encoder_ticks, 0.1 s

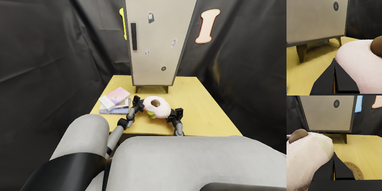R joints 50 24 -5 -138 0 -8 -2, 422 -132 106, 98 18 0, 18 -98 -1, 0. L joints 21 32 -16 -117 13 -9 -18, 508 53 106, 78 -63 0, -63 -78 -1, 0. Torso joints 621. Base. Camera 63 61 597, 71 1 -70, 0 -100 -1
2619,2316,1990,482,2049,1961,2025,0,2281,2411,1867,721,2195,1946,1846,0,621,0,0,2048

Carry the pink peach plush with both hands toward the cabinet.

2549,2386,2011,526,2138,1957,1965,0,2325,2401,1867,687,2157,1958,1937,0,621,0,0,2048
